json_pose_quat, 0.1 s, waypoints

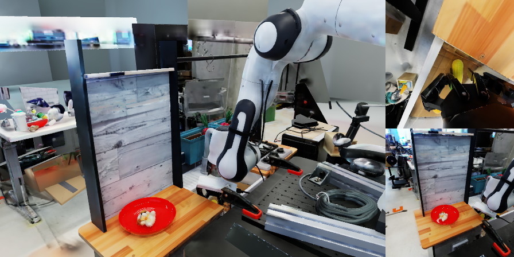R 571 -92 35, 15 1 -99, 84 53 13, 48. Camera 34 590 635, 65 -70 -30, -73 -68 0
{"arm": {"position": [0.571, -0.092, 0.035], "rotation": [0.064, 0.484, 0.872, 0.039], "gripper": 0.048}}

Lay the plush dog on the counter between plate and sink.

{"arm": {"position": [0.570, -0.096, 0.035], "rotation": [0.063, 0.479, 0.875, 0.033], "gripper": 0.049}}
